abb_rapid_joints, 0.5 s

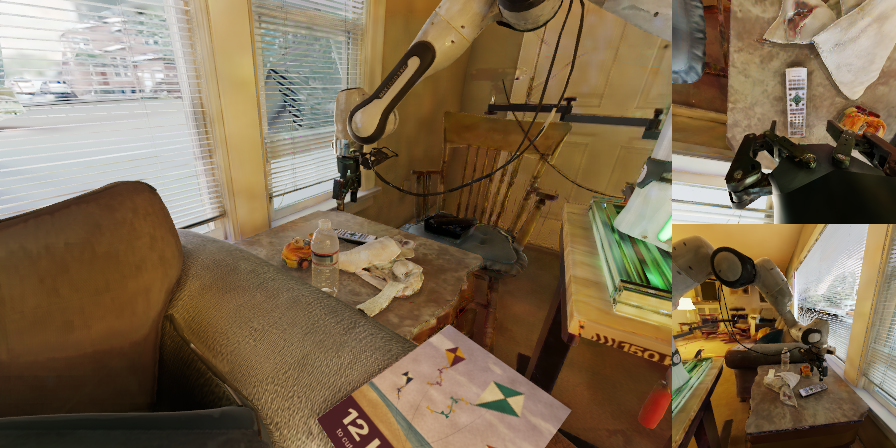R joints -6 58 8 -84 -11 143 3, 702 10 116, 1 -1 -100, -9 100 -1, 88. Camera 222 794 458, 51 -76 -40, -83 -56 1
MoveAbsJ [-5.7,58.2,7.5,-84.1,-11.4,142.5,3.0], vmax, fine, tool0;
g_MoveTo 87.8;

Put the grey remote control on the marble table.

MoveAbsJ [-6.1,56.9,8.1,-85.3,-10.8,141.6,2.8], vmax, fine, tool0;
g_MoveTo 88.0;
